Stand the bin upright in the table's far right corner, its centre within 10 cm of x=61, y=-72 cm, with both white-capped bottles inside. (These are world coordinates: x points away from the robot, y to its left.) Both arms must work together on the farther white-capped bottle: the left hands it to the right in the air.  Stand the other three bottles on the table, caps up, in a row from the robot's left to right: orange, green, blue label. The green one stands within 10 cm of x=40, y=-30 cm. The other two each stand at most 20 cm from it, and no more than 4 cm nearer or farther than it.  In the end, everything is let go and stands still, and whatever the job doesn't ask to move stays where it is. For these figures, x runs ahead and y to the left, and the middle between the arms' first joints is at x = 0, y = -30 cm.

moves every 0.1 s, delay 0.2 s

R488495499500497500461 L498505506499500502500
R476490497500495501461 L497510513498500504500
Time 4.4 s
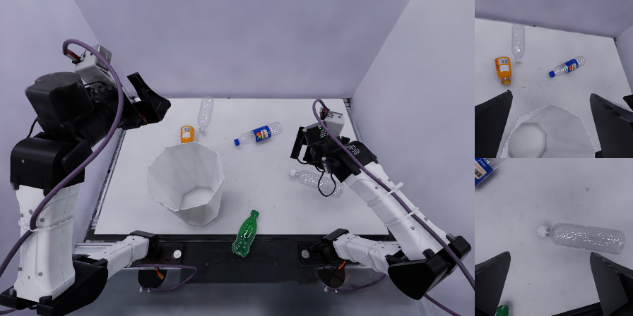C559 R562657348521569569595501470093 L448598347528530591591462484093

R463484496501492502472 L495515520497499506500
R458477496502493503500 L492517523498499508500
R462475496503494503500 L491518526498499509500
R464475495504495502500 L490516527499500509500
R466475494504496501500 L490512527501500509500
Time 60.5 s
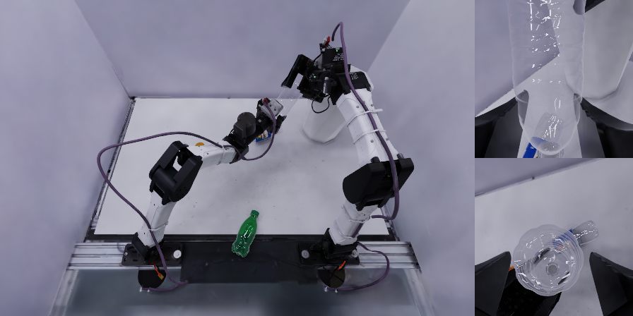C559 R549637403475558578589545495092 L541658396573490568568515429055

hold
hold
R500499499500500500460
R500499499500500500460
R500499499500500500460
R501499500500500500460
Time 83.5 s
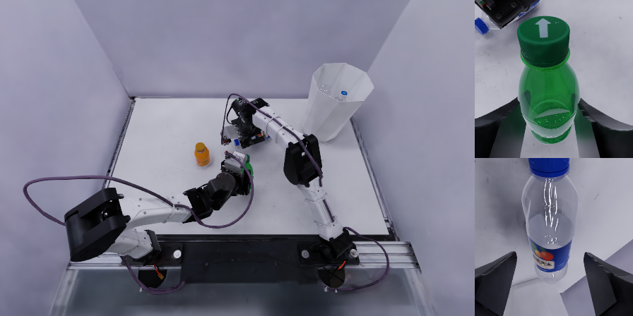C559 R517700399498596530463472588079 L508680341552533579585482451050

R499527509
R501527507
R501528507
R502529506497501498500
R503529505497501498500
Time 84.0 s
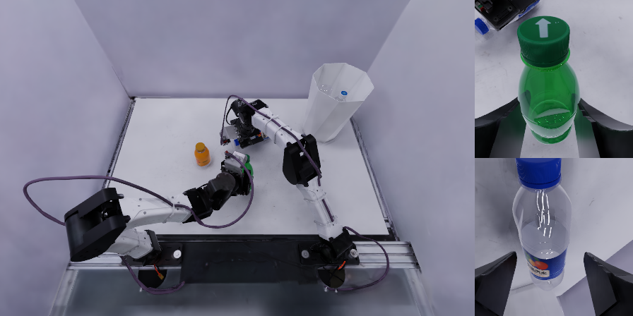C559 R516702401497595531462470588079 L508680341552533579585482451050

R504526504497501498500
R504521504
R503517504
R504517503
R504517503497501499500
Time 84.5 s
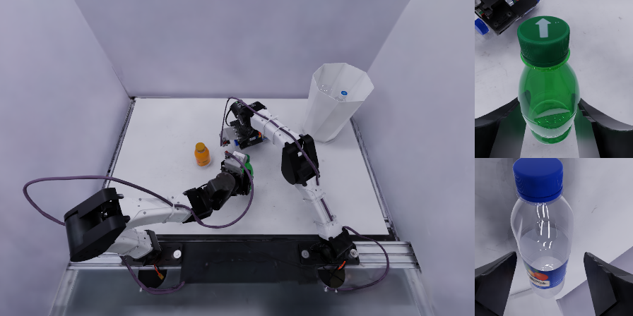C559 R515705402498595531462471588079 L508680341552533579585482451050

R504517503
R504516503
R504512500
R502504499
R500497499
R498496499
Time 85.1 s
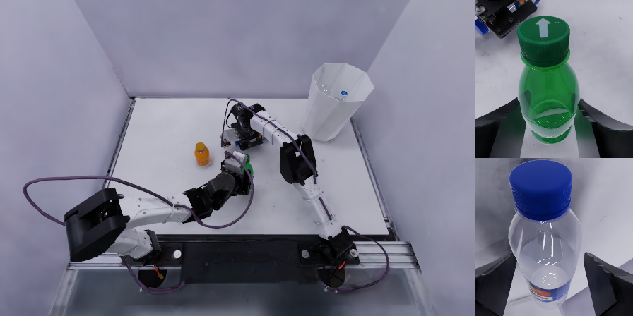C559 R517710403500596528463473589079 L508680341552533579585482451050

R499497499
R499497499
R499498499
R499498499
R499498499
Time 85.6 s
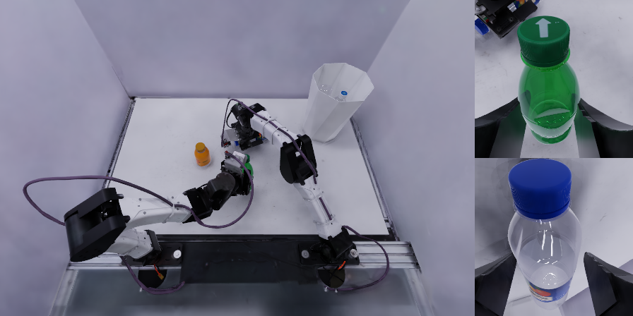C559 R517710402499596528463474589079 L508680341552533579585482451050

R499498500
R499498500
R499498500
R499498500501499500460
R499498500501499500460
R499498500501499500460
R499498500501500500460
R499498500501500500460
R500498500501500500460
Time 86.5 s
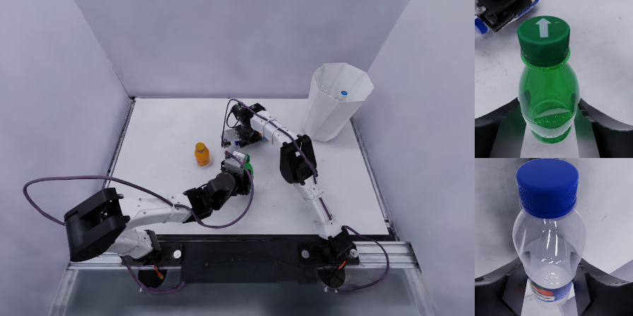C559 R517710402499596528463474589048 L508680341552533579585482451050

R500498500
R500498500
R501484496501501502490
R503470493501501504490
R502457490501504512490
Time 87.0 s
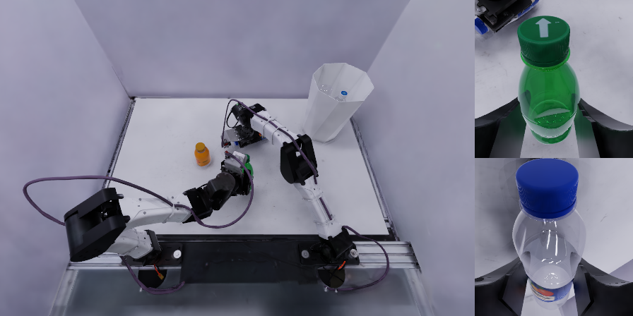C559 R517710402499596528463473589048 L508680341552533579585482451050

R496445491503506520490
R493447493503508526490
R491454498504510530490
R489465501503510531490
R488474501502509532490
